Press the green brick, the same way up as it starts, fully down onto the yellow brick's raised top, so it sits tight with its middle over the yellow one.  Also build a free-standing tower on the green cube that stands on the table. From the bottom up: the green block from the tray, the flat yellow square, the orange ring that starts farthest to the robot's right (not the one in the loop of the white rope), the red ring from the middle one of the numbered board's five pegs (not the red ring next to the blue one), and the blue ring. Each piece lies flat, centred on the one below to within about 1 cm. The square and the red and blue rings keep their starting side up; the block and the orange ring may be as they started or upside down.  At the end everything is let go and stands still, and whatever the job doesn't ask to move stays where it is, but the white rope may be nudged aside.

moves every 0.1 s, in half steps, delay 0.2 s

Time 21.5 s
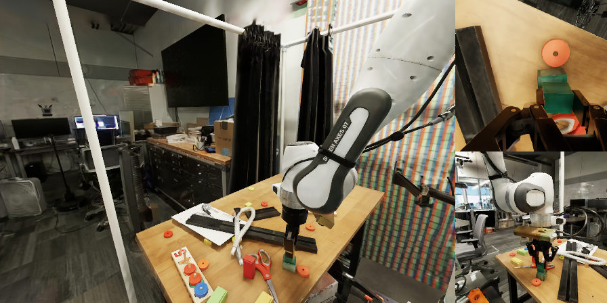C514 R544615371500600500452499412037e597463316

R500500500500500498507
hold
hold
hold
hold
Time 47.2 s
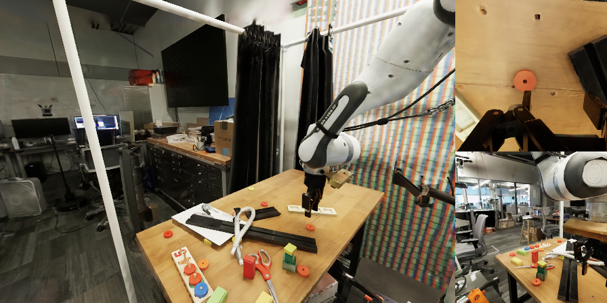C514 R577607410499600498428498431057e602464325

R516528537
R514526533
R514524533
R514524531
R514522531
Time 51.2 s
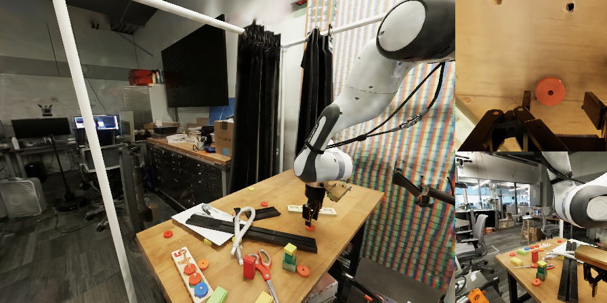C514 R581622416499600499427499432057e594470340

R501528510
R503526510
R503526512
R503520512
R501516514
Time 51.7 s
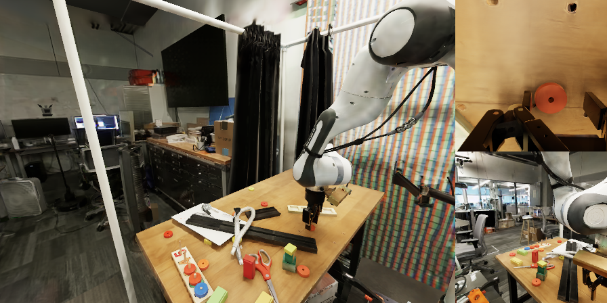C514 R581625415499600499427499432057e592472342

R501512514
R501510514
R501510514
R501510514
R501510512
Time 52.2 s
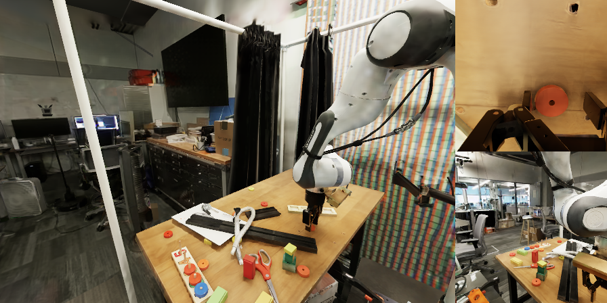C514 R581627415499600499427499432057e592473344

R502508508
R500504504
hold
hold
hold
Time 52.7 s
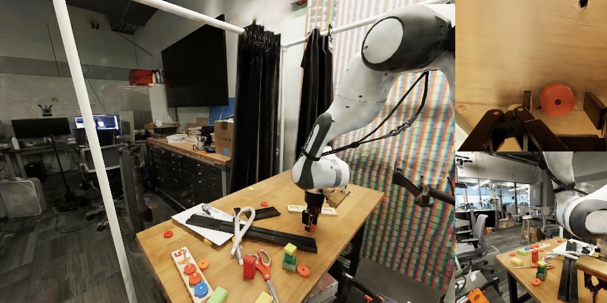C514 R581628417500600499428500431057e591474345

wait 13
R502500496
R502500496
R502500496
R502500496500500500460
R502500496500500500460
R502500496500500500460
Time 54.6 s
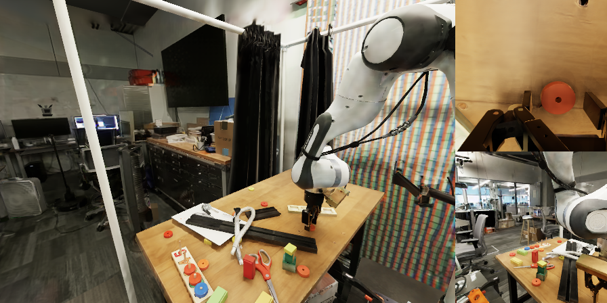C514 R581628417500600500428500431055e591474345

R500500498500500500460
R500500500500500500464
R500500500500500500464
R500500502500500500464
hold
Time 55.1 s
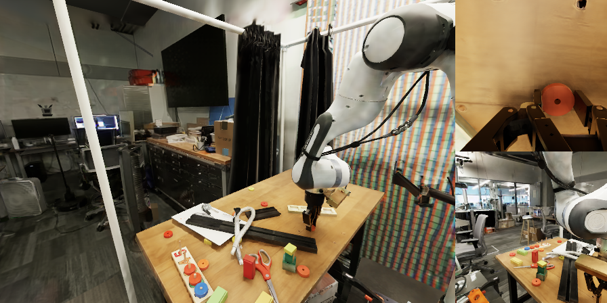C514 R581628417500600500428499431036e591473345

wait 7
R500492502
R500484502
R500466500
R502452498
R491420479
R478392461
R459400436
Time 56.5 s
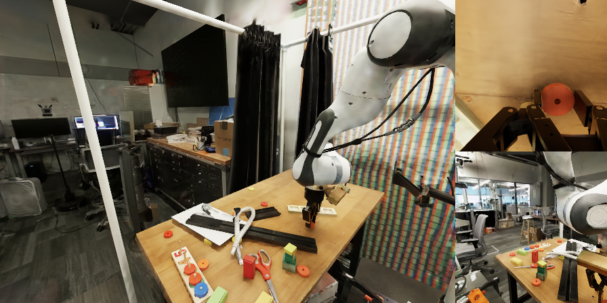C514 R581624418499600501428500431036e593472342

R448416419
R447438407
R449458405
R447470405
R447474407
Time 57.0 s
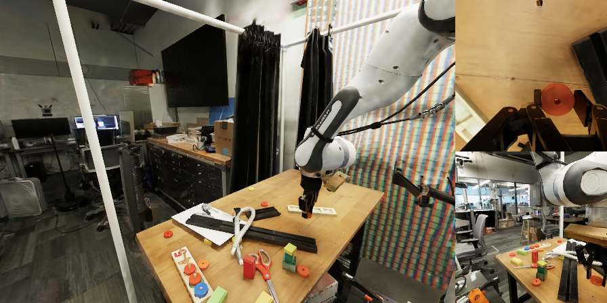C514 R572608410498600501428499430036e600465327

R464482432
R464482434
R464480432
R454478423498502494490
R465482438
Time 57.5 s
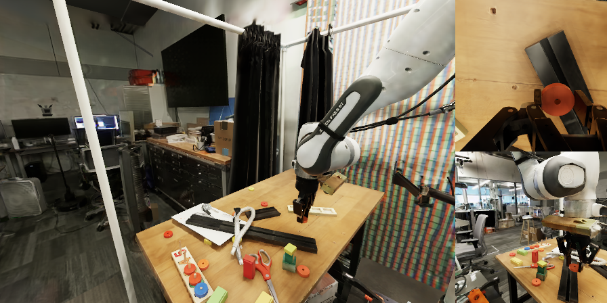C514 R563604397498600500428499430036e604463317

R463484436
R462484432
R460486428
R467488438
R473496446
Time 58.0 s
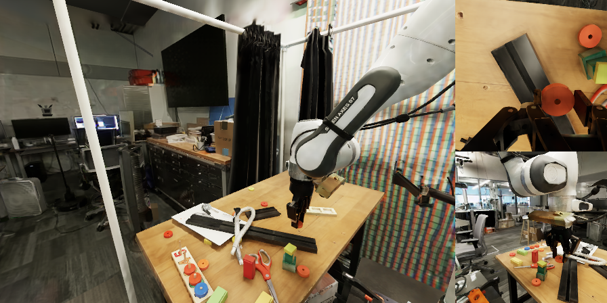C514 R554601386498600500429499430036e607462310

R479504453
R480510457498504496490
R480512461
R482510467
R483510473
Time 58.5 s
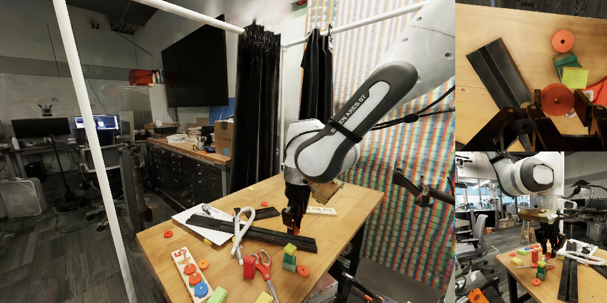C514 R548601377499600500429500429036e608462306

R485508477
R485508479
R483510479
R483510479
R485508483
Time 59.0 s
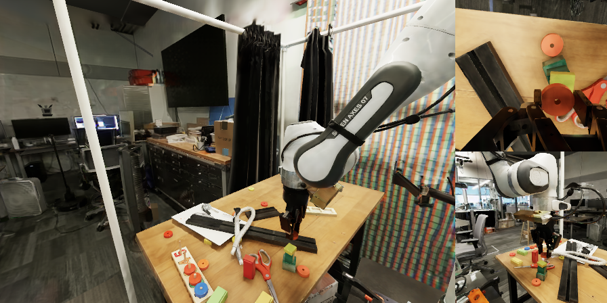C514 R546602373500600500429500429036e607462306

R489508487
R492508492
R492508494500506502490
R492506496
R492506496
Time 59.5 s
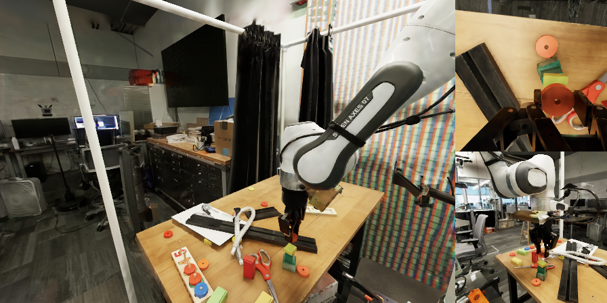C514 R545602372501600499429500429036e607462306

R494506496
R496506496
R498504498
hold
hold
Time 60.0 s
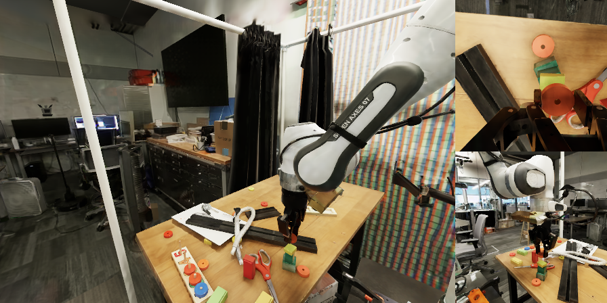C514 R544603371500600499428499431036e607462306

hold
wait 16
R502512498
R502518498
R504524496
R504522496
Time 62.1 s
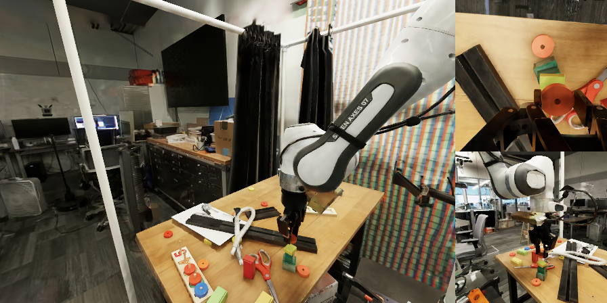C514 R544604371500600499427499431036e606462307

R504522496
R502520496
R502518496
R504516496
R504514496
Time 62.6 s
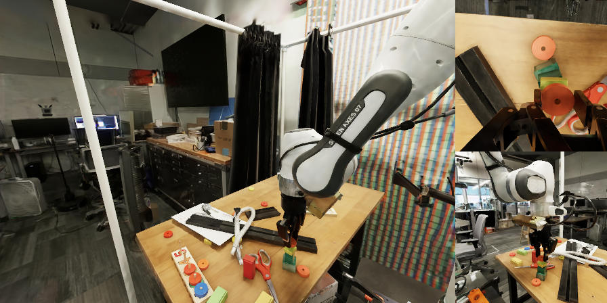C514 R544607371500600499427499431036e604462309

R504512496
R504510496
R504506496
R504504496
R502502496
